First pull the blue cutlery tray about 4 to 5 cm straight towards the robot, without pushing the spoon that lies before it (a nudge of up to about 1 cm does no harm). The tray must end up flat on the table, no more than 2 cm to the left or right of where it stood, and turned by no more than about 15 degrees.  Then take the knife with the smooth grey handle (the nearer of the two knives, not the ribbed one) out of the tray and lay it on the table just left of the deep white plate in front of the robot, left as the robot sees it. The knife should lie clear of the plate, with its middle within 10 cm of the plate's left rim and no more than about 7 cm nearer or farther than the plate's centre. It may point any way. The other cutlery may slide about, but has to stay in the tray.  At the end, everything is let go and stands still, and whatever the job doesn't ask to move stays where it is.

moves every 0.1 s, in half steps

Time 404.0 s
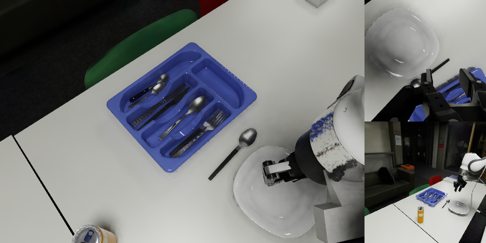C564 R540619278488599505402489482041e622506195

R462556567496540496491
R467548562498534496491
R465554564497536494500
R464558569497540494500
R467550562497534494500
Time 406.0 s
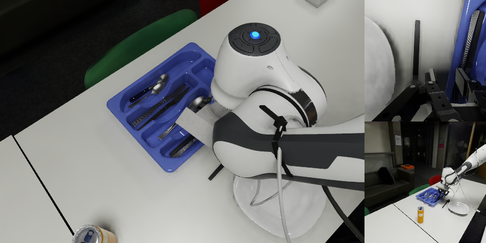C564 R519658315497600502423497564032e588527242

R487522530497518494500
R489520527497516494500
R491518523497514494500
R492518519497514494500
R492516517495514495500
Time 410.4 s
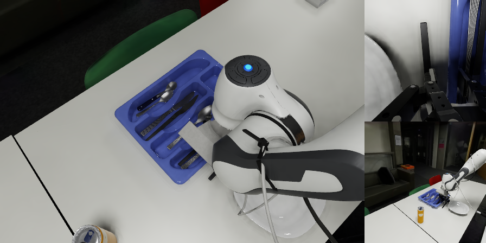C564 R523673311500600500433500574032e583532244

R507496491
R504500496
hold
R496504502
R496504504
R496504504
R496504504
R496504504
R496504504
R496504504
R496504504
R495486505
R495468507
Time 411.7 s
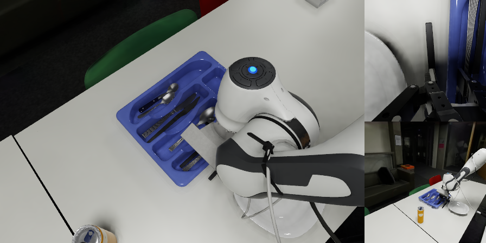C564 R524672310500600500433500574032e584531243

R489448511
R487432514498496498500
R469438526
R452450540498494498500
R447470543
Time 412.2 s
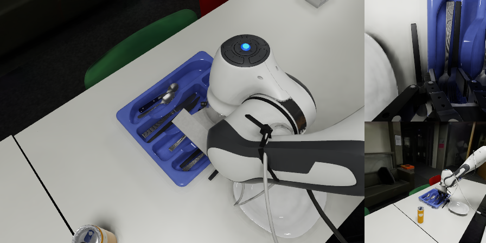C564 R519663315499600501432499573032e584530243

R440492551498496498493
R432510558496496498493
R435520560496496496495
R429522565496496496500
R427522567498496496500
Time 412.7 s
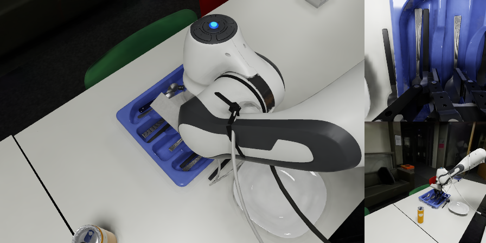C564 R507662323499600501431499572025e579538247

R431520565
R448516550
R457514545
R464512540498496498500
R468508538
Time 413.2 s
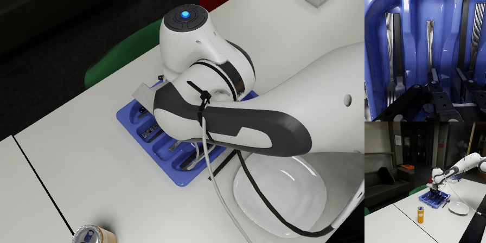C564 R498664331499600501430499571025e573548251

R472508534
R475508529
R479508525
R482508522
R484506522
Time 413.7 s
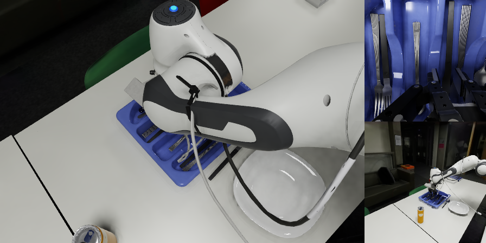C564 R494665334499600501429499570025e571554253

R484506522
R488506520
R494506515
R499504512
R503504510
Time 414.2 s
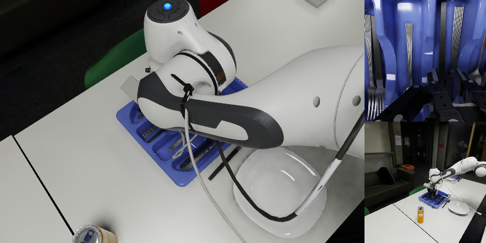C564 R491665336499600501429499570025e570558254

R503502508
R505502507
R505502505
R503502506
hold
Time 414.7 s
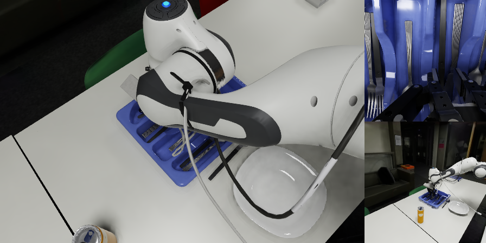C564 R492666337500600500429500570025e570559255

hold
hold
hold
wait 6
R502514498
R502530500
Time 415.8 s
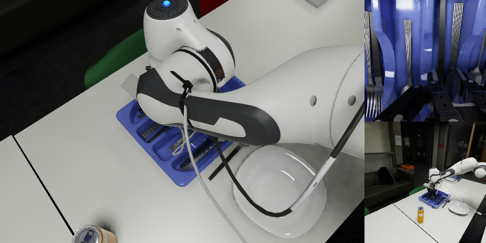C564 R492666337500600500429500570025e570560255

R502544500
R500548502
R496546504
R493538509
R491530509
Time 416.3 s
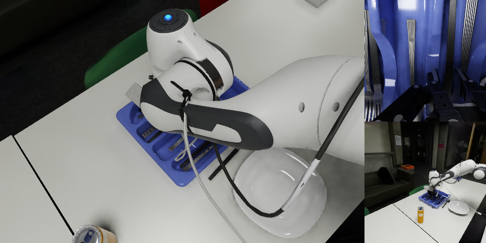C564 R494674336502600498429503570025e569564256

R489522511
R489518511
R489516511
R489516511
R491514509
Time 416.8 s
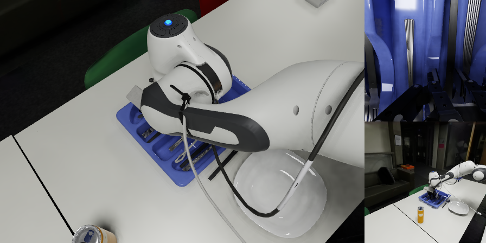C564 R493676336502600498429503570025e569565257

R491514509
R491514509
R491510509
R491508509
R491508509
R491508509
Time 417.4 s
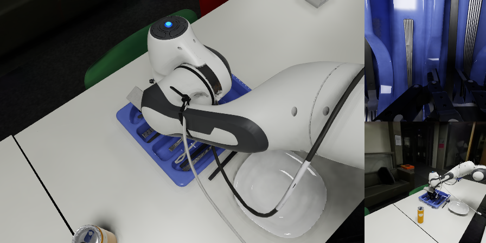C564 R493677336502600498429503570025e569566257

R491508509
R493506507
R496504504
hold
hold
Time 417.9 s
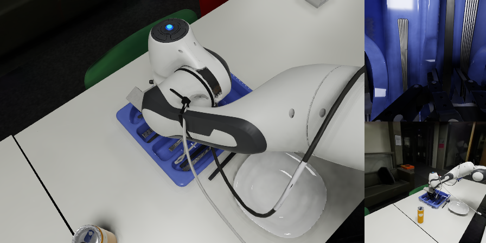C564 R492679337500600500429500570025e568567257

hold
hold
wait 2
R500498498500498500474
R500498498500498500474
R500498498500500500477
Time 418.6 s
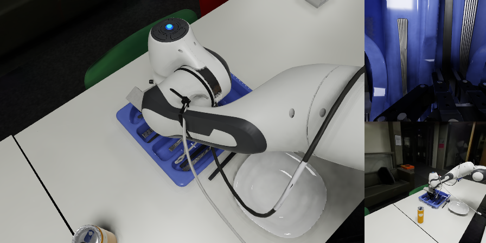C564 R492678338500600500428500570012e568567257

R500498498500500500486
R502498498500500500488
R502498498500500500489
R502498498500500500489
R502498498
R502500498
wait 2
R502486498
R502474498
R502450498
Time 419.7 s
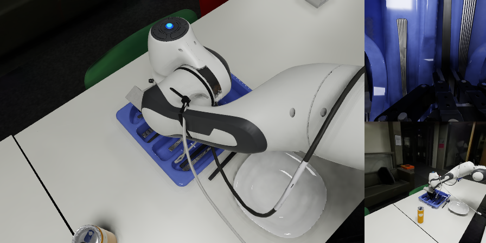C564 R492677338499600500428499570011e569566257

R504428498
R507412493
R513404488
R514430486495500495490
R516458486495500495490
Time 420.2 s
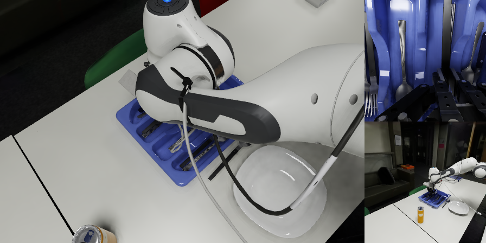C564 R490664339498600502428497570011e570560255

R516484486495500495490
R517500488495500495490
R517504488497500494490
R515500490
R511496493
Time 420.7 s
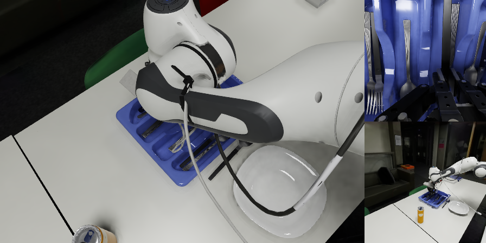C564 R492663338499600500429499570011e570559255

R507494495
R504492498
R502496498
hold
hold
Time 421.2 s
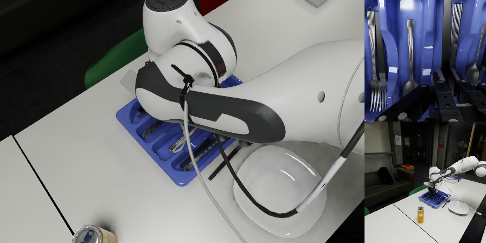C564 R492662337501600500428500570011e570558254

hold
hold
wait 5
R508500483500484500490
R518498462500470500490
R529496436500460502490
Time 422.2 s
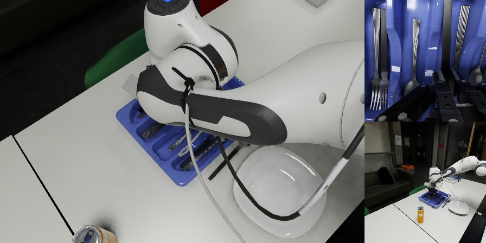C564 R493663335501600499423501564011e571555253

R537492417500458502490
R541490417500462502490
R546486410502462500490
R548486408502460500490
R544486414502462502490
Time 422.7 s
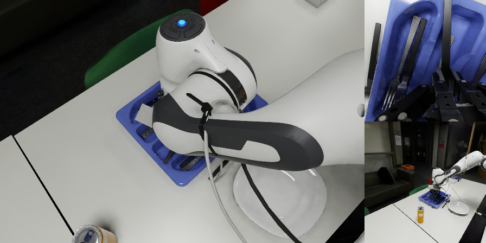C564 R499663322501600499411501547011e574543248

R544488412502462502490
R546486412502460502490
R543488420502464502490
R543486418502462502490
R543484416502460504490
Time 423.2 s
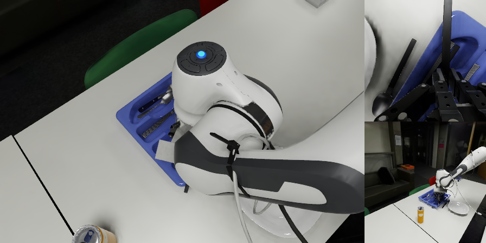C564 R507662305502600498403502524011e580532241

R539484425502462504490
R539484423504462504490
R541484421504460504490
R536484429504462504490
R538484425504462504490
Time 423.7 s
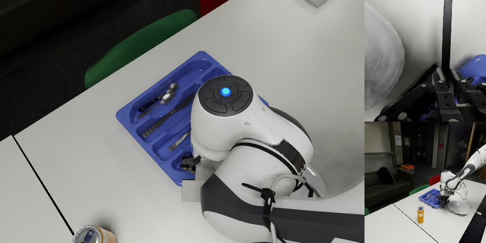C564 R513662291502600498400502503011e585524235

R538482425504460504490
R534482432504462504490
R534482430504462504490
R536480427504460504490
R531480436504462504490
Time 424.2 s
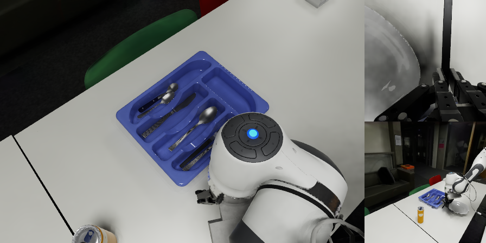C564 R521662275502600498402502479011e591518227

R532490434505460505490
R532498432505458505490
R527504440505464505490
R522526451504460504490
R514544462504456504490
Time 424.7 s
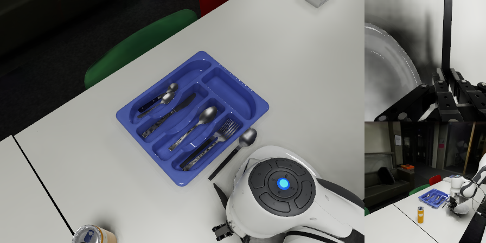C564 R529665262502600498410501457011e594515222

R503538477505464505490
R493546489503460506490
R484554498501454506490
R478552505500464504490
R477550511500478504490
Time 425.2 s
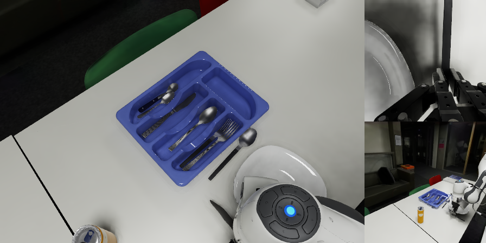C564 R532673258502600499421501438011e591517225

R476538515502488504490
R472528517503492506490
R468518518503494506490
R468512516502494504490
R468508516502496504490
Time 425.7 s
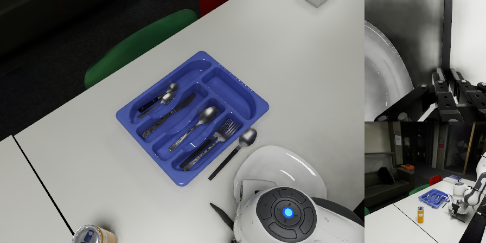C564 R533678258502600499423501436011e589519229

R468506516502496504490
R468504516502496504519
R469504514502496504519
R469504514502496504518
R469504514502496504510
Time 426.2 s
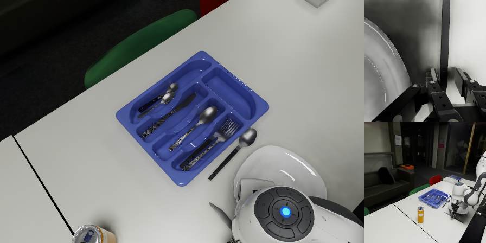C564 R532678258502600499423501436028e589520229

R473504511
R483504508
R491504505
hold
hold
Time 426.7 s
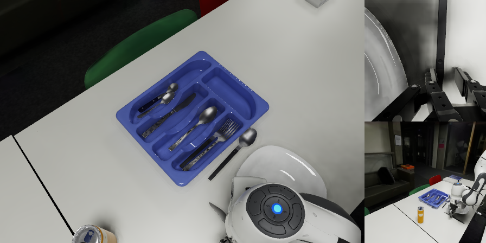C564 R528679260500600500424500435030e587521230

hold
R502496498
R502496498
R502476498
R502456498
R504420498
R507386495
R513362492
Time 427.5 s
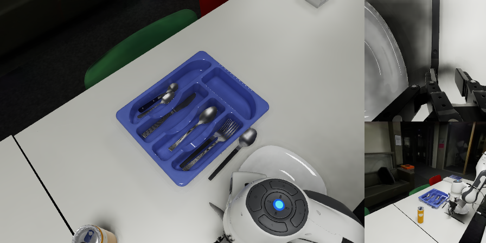C564 R526670261499600500423500436030e591518226

R519348492
R525386489
R529430487
R530470484
R528494485496496496500
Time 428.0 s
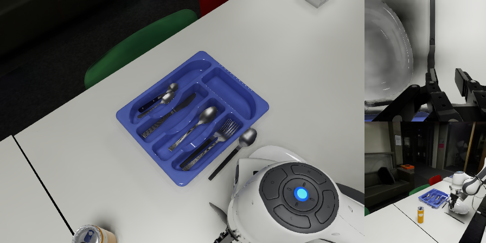C564 R526654261499600502423501436030e600511215

R524500485496498496500
R521498487
R515494492
R509492495
R506492497
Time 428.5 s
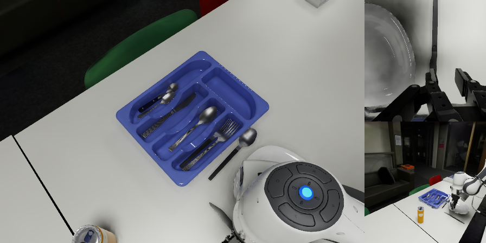C564 R528654260500600500424500435030e601510215

R502494498
hold
hold
hold
hold
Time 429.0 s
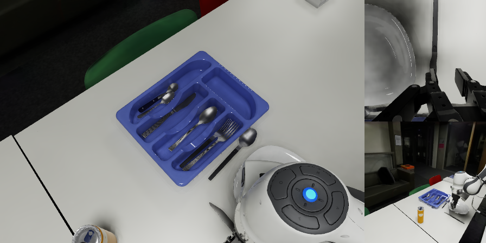C564 R529653260501600500424501435030e602510214

hold
hold
hold
hold
hold
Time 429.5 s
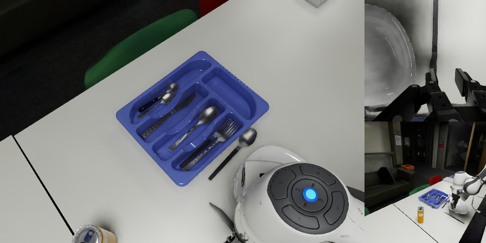C564 R529654260501600500424501435030e602510214

hold
hold
hold
hold
hold
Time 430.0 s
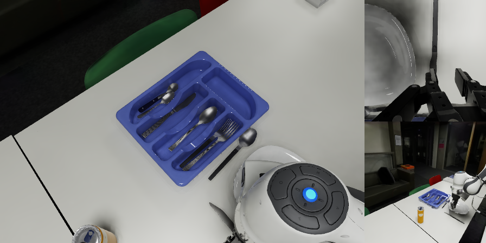C564 R529654260501600500424501435030e602510214

done
